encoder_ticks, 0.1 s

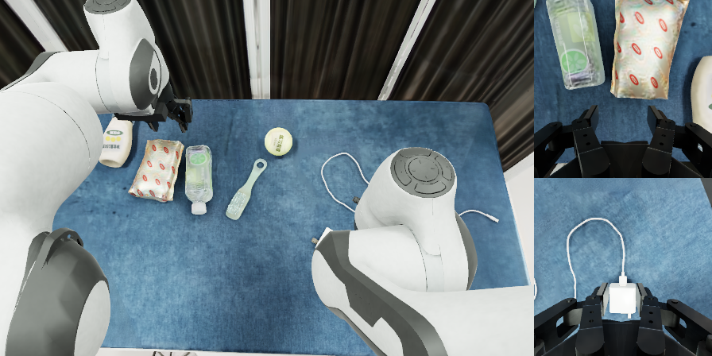R joints 33 -1 -27 -152 -1 151 83, 419 -206 118, -1 0 -100, -85 53 1, 32. L joints -14 42 12 -88 -12 126 141, 693 194 95, -5 -2 -100, 7 100 -3, 56. Camera 245 -43 843, 39 2 -92, 0 -100 -2
2419,2038,1745,319,2036,3763,2997,32,1892,2528,2182,1048,1911,3485,3657,56

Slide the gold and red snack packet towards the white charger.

2419,2038,1745,319,2036,3763,2997,32,1899,2535,2183,1054,1919,3497,3681,56
